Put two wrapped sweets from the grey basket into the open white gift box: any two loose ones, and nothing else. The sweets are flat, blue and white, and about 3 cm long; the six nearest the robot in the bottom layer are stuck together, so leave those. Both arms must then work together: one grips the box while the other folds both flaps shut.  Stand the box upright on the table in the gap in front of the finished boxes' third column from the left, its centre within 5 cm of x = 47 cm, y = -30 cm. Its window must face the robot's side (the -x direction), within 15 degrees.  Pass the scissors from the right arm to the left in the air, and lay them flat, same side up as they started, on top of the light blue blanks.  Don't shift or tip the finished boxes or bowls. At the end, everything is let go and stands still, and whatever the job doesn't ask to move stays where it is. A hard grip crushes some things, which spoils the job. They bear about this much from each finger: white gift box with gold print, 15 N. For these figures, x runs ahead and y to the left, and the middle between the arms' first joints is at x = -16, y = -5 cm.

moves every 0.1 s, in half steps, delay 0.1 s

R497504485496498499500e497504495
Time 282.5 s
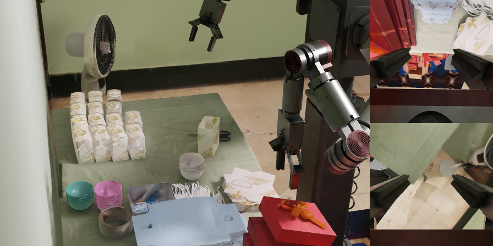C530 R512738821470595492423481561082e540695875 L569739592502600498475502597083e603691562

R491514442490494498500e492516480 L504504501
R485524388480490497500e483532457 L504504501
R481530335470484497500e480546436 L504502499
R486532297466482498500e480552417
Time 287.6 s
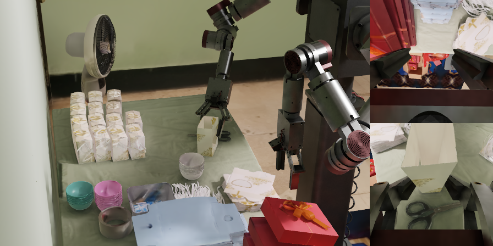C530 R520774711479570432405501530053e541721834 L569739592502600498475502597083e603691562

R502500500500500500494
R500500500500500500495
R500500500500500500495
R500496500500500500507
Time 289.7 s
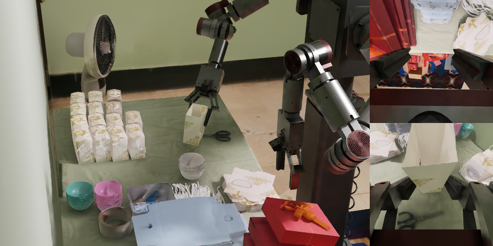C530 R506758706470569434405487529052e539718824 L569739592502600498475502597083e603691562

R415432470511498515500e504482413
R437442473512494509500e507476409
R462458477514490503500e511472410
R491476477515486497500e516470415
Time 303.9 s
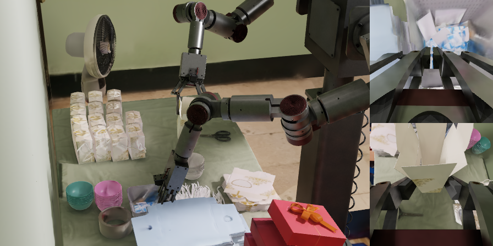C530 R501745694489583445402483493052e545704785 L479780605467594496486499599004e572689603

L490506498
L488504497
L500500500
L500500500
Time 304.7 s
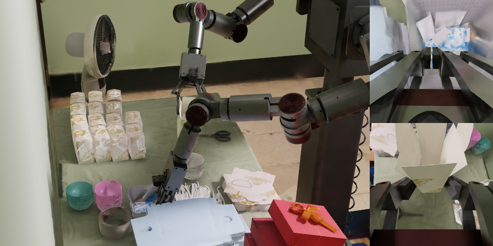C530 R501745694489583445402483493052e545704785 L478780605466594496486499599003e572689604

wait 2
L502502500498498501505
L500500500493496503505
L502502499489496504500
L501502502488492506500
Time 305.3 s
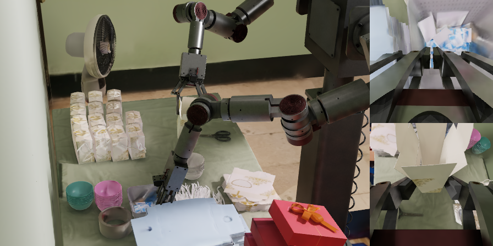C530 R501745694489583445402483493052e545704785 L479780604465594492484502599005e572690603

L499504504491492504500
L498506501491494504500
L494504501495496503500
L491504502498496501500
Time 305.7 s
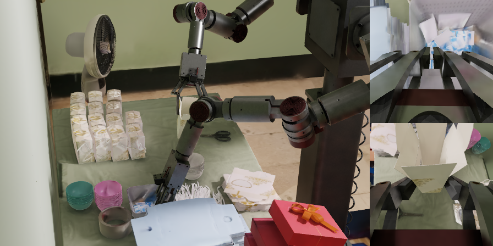C530 R501745694489583445402483493052e545704785 L478780604463592484478508597006e572691605

L491498502
L492492506502498500500
L498486510
L501480513504500501500
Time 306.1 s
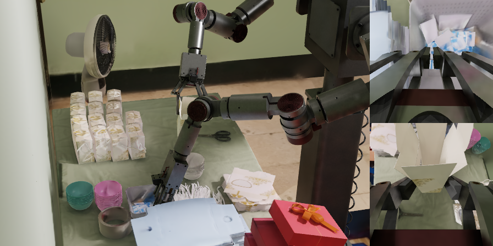C530 R501745694489583445402483493052e545704785 L477780604464592483477509597006e571690607

L502486519504498501500
L503494521504494499500
L506496528504494499500
L505498532504494499500
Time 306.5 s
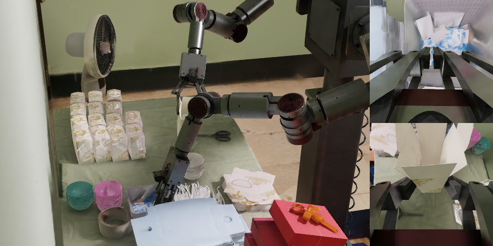C530 R501745694489583445402483493052e545704785 L479779607465593485475506597006e571690607

L505500530504494499500
L505498532504492499500
L505498532502494499500
L503498531502494499500
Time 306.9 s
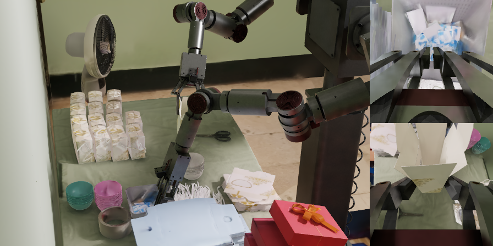C530 R501745694489583445402483493052e545704785 L480779613467593486470504595006e571689610

L505498532505494497500
L505498532505494497500
L503500530504494499500
L502506527
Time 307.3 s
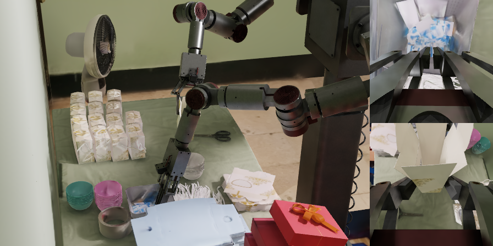C530 R501745694489583445402483493052e545704785 L481779619470594487466502594006e570688615

L501512515
L500518508
L499516506500504500500
L498510510500512500500
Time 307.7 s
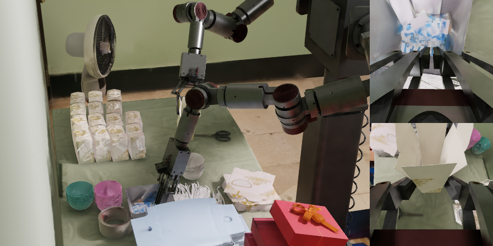C530 R501745694489583445402483493052e545704785 L481781621470594488466501594006e570689617

L497504512502522500500
L499502514502528500500
L500500508502526500500
L501496506500524500500
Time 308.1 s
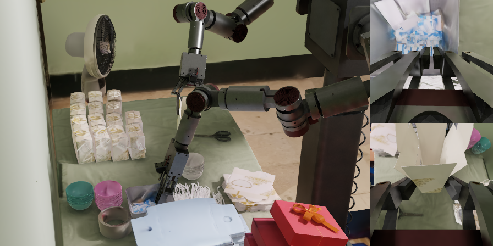C530 R501745694489583445402483493052e545704785 L480781623468595493483501599006e570689615

L500488502500512500506
L499480496500502502506
L501482486500496502510
L504488476500494500507
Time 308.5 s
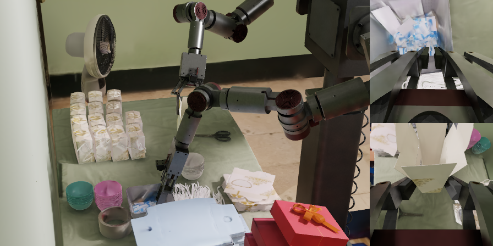C530 R501745694489583445402483493052e545704785 L480779624468595496492501600012e571689611

L504494476500494500510
L503496478500492500507
L504498484500494500505
L503498486500496502508
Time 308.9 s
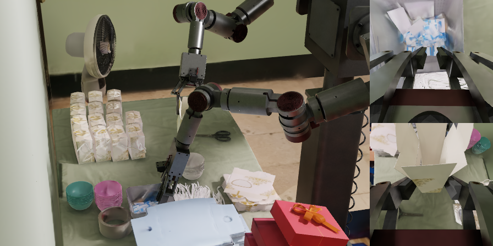C530 R501745694489583445402483493052e545704785 L481778619468595495487501599022e571689607

L502498484500496502507
L504498482500494500500
L503498488
L500498490500496500507
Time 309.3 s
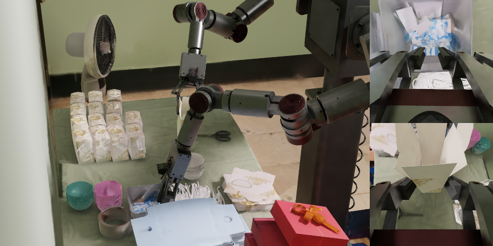C530 R501745694489583445402483493052e545704785 L482778616468595494484501599029e572690605

L500498490500496502507
L502498492500496502505
L502498490
L502498492
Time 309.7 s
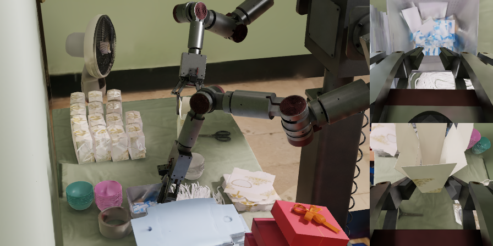C530 R501745694489583445402483493052e545704785 L482777614468594493482501598035e572690603

L501498494502496500500
L501500494
L499502494
L499502496
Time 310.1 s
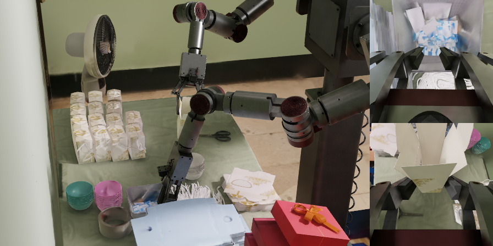C530 R501745694489583445402483493052e545704785 L483777612468595493481501598035e573690602

L501500496
L501500496500496500500
L501500496
L500500498
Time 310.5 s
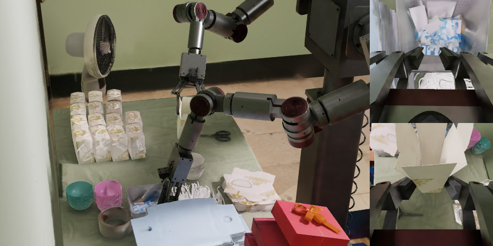C530 R501745694489583445402483493052e545704785 L483778610468595493480501598035e573690602

L500500500
L500502500
L498504500
L500504500
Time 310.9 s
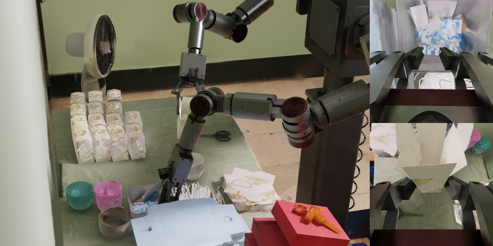C530 R501745694489583445402483493052e545704785 L483778610469595493480501598035e573690602

L500504502
L500504502
L500502502
L500502502
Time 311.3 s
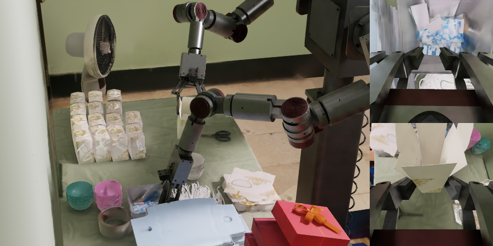C530 R501745694489583445402483493052e545704785 L483779610469595493479501598035e573690602

hold
hold
hold
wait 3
L498496501500502502495
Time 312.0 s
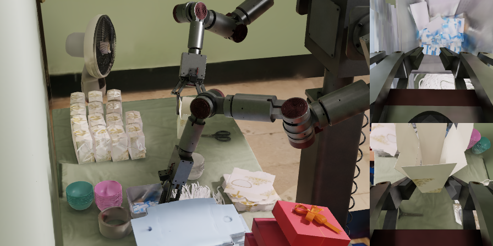C530 R501745694489583445402483493052e545704785 L483779610468595493479500598035e573691601

L495492503499504504494
L491490504499508506489
L486490507499512506492
L484494507500514508489
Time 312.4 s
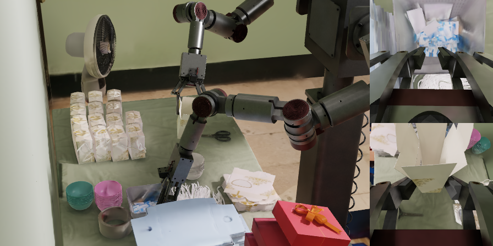C530 R501745694489583445402483493052e545704785 L482778612465594494484500599026e574691600

L484498508500516508491
L485502505499514506491
L486502509499512506495
L490510506501508504500
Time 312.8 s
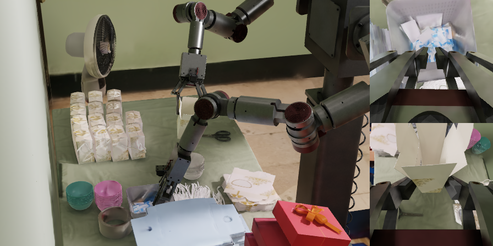C530 R501745694489583445402483493052e545704785 L478777614460591497495501600014e575692598

L497518503
L501518496500496500500
L503514497500494500500
L506508493500486500500
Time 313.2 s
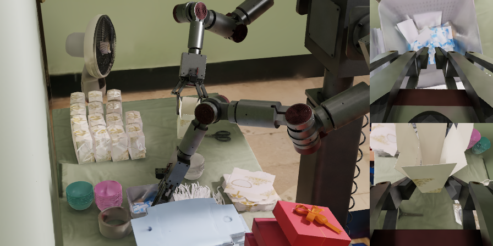C530 R501745694489583445402483493052e545704785 L477780613458591498495500600013e576693598

L507502487500476500500
L508502485498474500500
L508502485498474500500
L507500487500476500500
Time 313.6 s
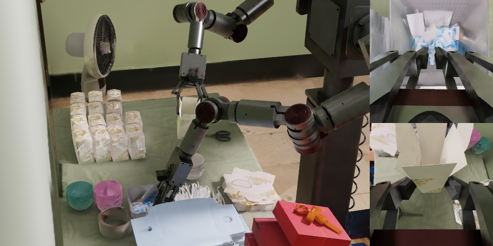C530 R501745694489583445402483493052e545704785 L478780611459591491478499598013e576694600

L507498487500478500500
L506500493498488500500
L502492499498496500500
L500482498
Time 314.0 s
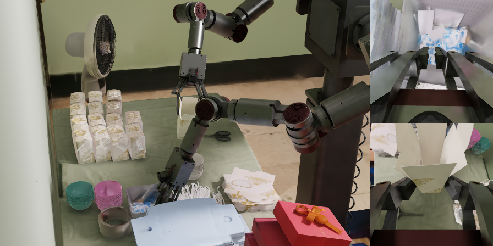C530 R501745694489583445402483493052e545704785 L480780609461591486466500594013e575694601

L500482500500500502511
L498484501499504504511
L498490501499508504518
L496494499499510506512
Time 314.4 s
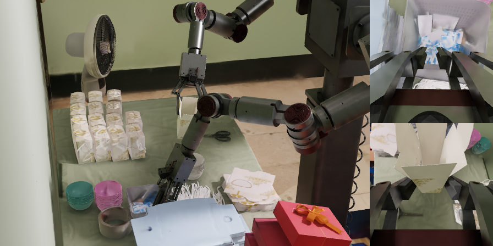C530 R501745694489583445402483493052e545704785 L480777610459590486467500594024e576694599

L498500500497508503510
L498504500497506503500
hold
L500504498
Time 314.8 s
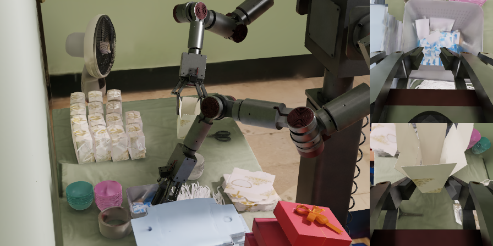C530 R501745694489583445402483493052e545704785 L479777610456589487472500596035e577695597

L500504500
L500506500
L500506500
L500504500
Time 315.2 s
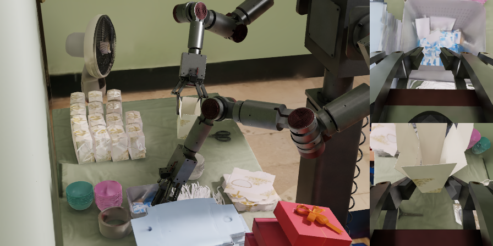C530 R501745694489583445402483493052e545704785 L479777610455589487472500596036e577695597

hold
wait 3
L501500506
L500500510501498496500
L499500512501498494500
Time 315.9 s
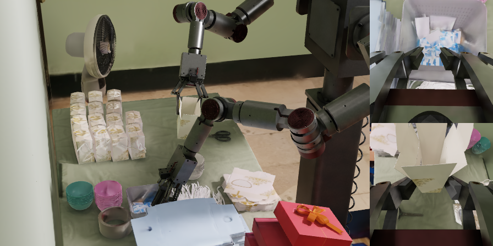C530 R501745694489583445402483493052e545704785 L479778610455588487472500596036e577696597

L499498514503496497500
L497496514
L498498510501498496500
L498500510
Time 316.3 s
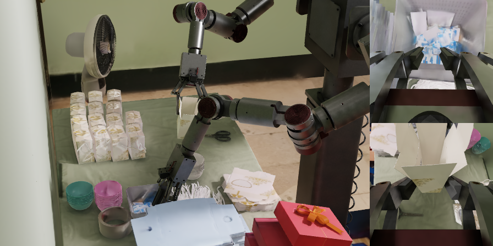C530 R501745694489583445402483493052e545704785 L479779612459590487470500595036e575695601

L498496510
L500498508500498498500
L501500504
L498500508502498499500
